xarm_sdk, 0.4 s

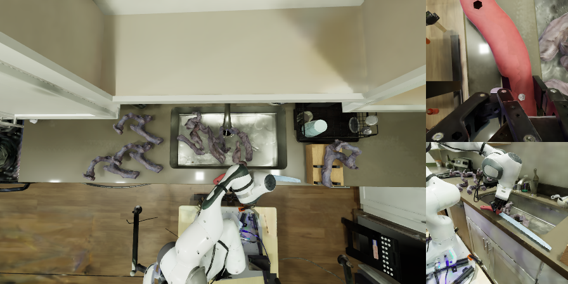R 336 -11 22, 0 40 -92, 100 -2 -1, 30. Camera 420 54 1150, 9 6 -99, 5 -100 -6
arm.set_servo_cartesian([335.7, -10.9, 22.5, -179.4, -23.7, 88.5])
arm.set_gripper_position(294)

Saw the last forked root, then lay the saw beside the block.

arm.set_servo_cartesian([340.8, -11.4, 19.1, -179.7, -24.1, 89.6])
arm.set_gripper_position(522)
